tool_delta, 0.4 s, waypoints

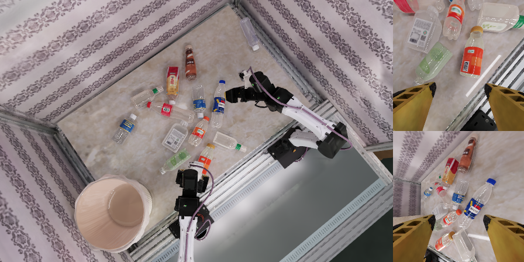R 158 1171 354, -70 68 23, 71 61 36, 79. L -14 1240 1, 8 88 47, 97 4 -24, 81. Camera 1368, 0 99 16, 100 0 0

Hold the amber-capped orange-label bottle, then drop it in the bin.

R493482497506493505501 L498520489491498509499
